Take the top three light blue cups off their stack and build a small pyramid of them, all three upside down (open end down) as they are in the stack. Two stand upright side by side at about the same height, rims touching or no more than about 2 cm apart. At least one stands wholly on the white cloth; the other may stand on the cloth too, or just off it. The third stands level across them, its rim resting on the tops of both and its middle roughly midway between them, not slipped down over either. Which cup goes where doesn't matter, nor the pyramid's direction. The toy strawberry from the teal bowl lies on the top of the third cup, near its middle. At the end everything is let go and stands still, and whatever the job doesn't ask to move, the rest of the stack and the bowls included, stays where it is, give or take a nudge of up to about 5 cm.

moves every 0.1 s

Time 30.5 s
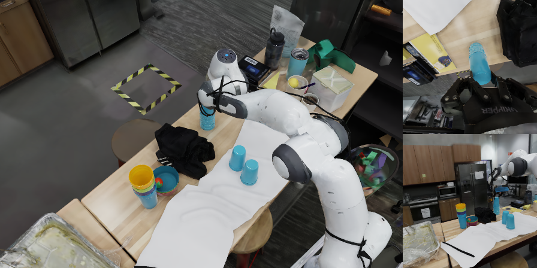C554 R506771493484595526415500447052e574688373

R503455495
R504439494
R505428493
R506423493
R512427487
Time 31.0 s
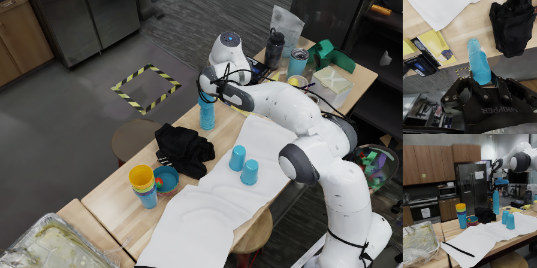C554 R505751492481594527415498447052e577683370

R517434480499501497490
R530457460499502496490
R542476441500502496490
R551497423500502496490
R556510412500502497490
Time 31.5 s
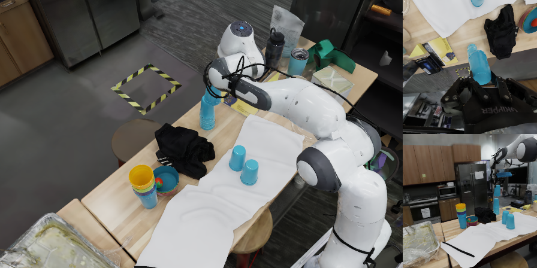C554 R512734481481594527416498446052e585672359

R558519406500502497490
R559525404500502498490
R559529405
R557531407
R553534413
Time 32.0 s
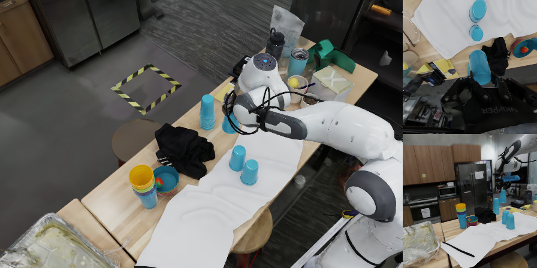C554 R531743449483595524416499446052e605659335

R549535419503502500490
R539531435503502500490
R531526449503502501490
R521514469503502501490
R514505485503502500490
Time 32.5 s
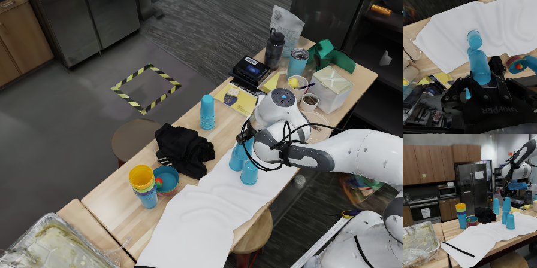C554 R542755428482595524417498445052e619658320

R509498495503503500490
R506495501503503500490
R505495503503503499490
R505495503503503499490
R504496501502502499490
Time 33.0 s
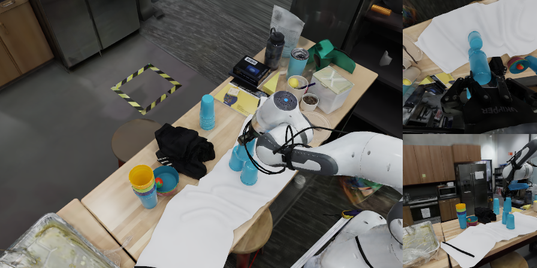C554 R543755427483595526416500446052e620659318

R503497500
R502499500
hold
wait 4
R499507500
R500514500498500498490
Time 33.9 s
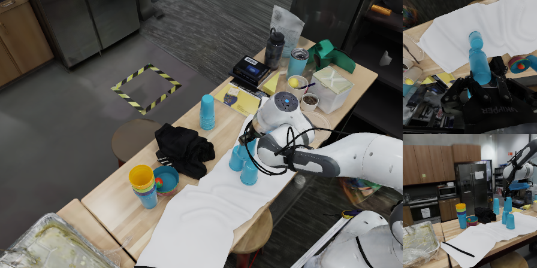C554 R544754427483595527415500447052e621659317

R500519501497500497490
R499522502497500497490
R498519504498500498490
R497515504
R498509504499500499525
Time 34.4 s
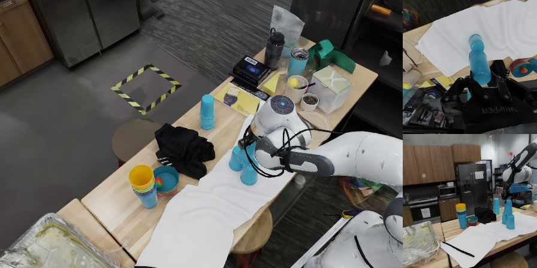C554 R544760426486596524415501447052e619658320

R498506503499500499525
R499505503499500499525
R499505503499500499516
R499491503499500499507
R499478503
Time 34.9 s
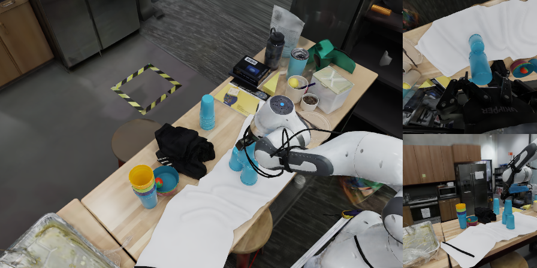C554 R544760427486596524415501447076e618658320

R491457502499501500500
R484440499
R477450496492510501500
R473466494486518503500
R462487494481524505494
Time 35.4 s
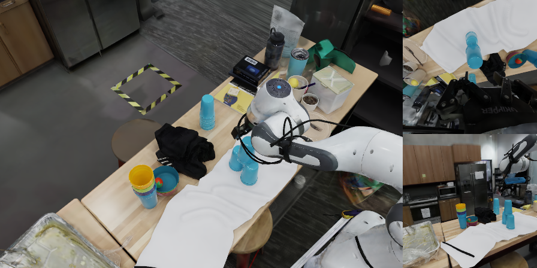C554 R539745427487597522410497457075e618659319

R452501495478526505494
R443509497477527505493
R438511498477527505500
R437510498476527506500
R437508497476527506500
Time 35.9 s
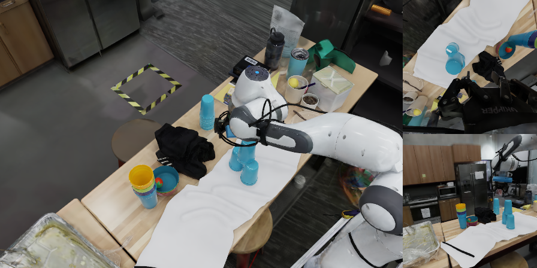C554 R522747425483599504402484493067e607659330

R438506497476527506495
R437505496477527506495
R437505496477527506494
R437505495477527506500
R438506494476527506495
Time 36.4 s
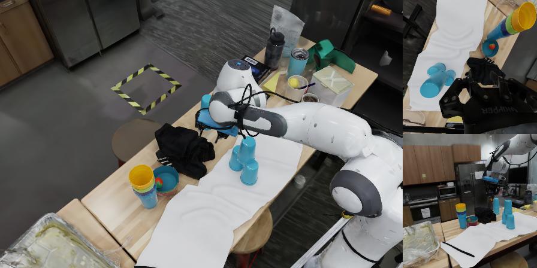C554 R503750425474596487408479533058e595662341

R439506494476527506500
R442508494476527506495
R445510493477527506500
R448514492478526506495
R450516491479525506500
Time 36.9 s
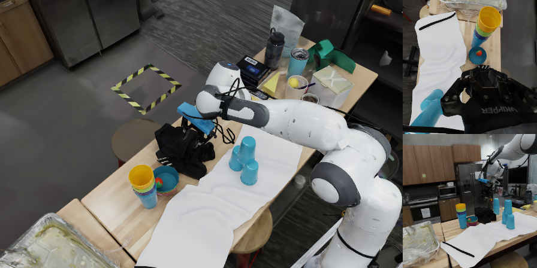C554 R487754423461589475427487567051e586667349

R445534489485517505500
R439550486491510504500
R441568483495505503500
R445579480496502502500
R454579482496501502500
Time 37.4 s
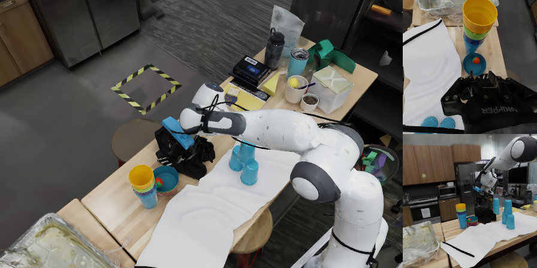C554 R472772418456586473435491576050e577673354

R460574485497501502500
R468555490498500503500
R474538494499500503500
R480519497499499504500
R484506498499499504500
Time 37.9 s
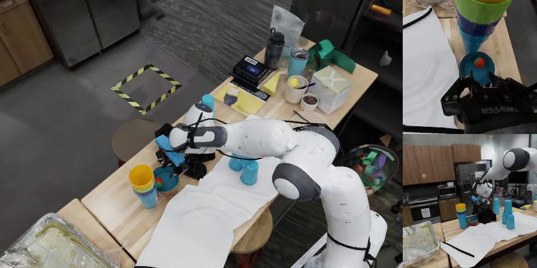C554 R464794414457586472436493577050e567682360

R487500499499499504500
R489499498499499504500
R490500497499499504500
R491501497498499503500
R492502497
